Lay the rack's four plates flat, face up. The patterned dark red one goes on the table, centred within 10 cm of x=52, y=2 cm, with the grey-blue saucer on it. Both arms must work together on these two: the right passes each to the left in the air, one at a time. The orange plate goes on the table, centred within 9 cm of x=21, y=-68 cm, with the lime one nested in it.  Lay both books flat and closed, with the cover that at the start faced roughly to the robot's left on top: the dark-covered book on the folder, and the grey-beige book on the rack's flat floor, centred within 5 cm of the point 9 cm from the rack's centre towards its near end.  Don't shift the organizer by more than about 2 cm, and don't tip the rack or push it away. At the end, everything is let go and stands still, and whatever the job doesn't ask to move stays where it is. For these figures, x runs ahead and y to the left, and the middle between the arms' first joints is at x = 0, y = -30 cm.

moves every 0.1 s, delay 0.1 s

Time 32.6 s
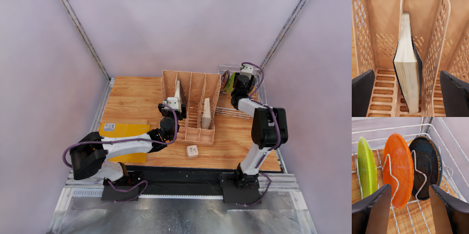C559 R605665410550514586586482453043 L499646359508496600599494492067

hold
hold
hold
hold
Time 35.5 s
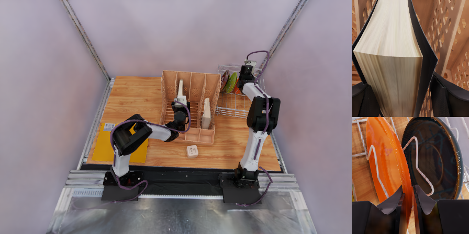C559 R617684424549549572587480455007 L509673381508502600599492492044

L498503505
L498503504
L498502504500500502460
L497502504500500502460
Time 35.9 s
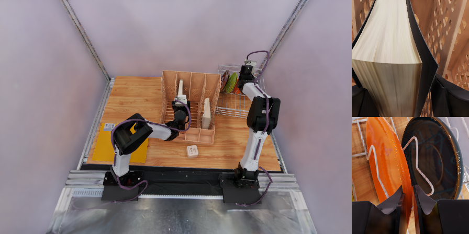C559 R617684424549549572587480455007 L509674382508502600599493492036

L498502503500500501465
L498502502500500500465
L498502502500500500465
R500493500500500498494 L498502502
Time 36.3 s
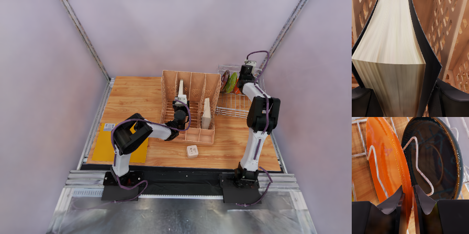C559 R617684424549548572587480454007 L509674382509502600599494491036

R500488500500500497494 L498501502
R501479500500500496494 L498501502
R503470499501500496494 L498502502
R504460499501501496494 L498502501
R506452498502501496494 L498501501
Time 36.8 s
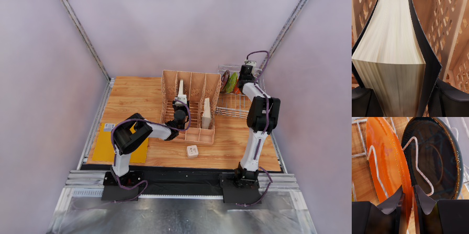C559 R617683424549549572587480454007 L509674382509502600599494491036

R508440498503501496494 L499495498500499501490
R510435496503501496494 L499489496500499502490
R512424494504501496494 L498480491500499506490
R513416493505501496494 L498472486500500509490
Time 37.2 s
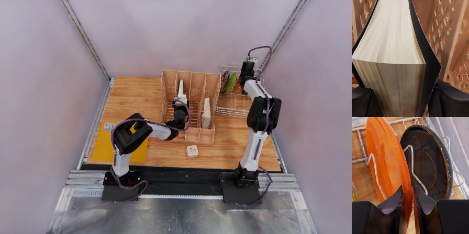C559 R618675425550548572586479454007 L509674383510502600599494491036

R511420491505500497494 L497458478501500510490
R509428490504500497494 L497446470502500509490
R505446489503499498494 L497432463503499504490
R503462489 L498420458505499498490
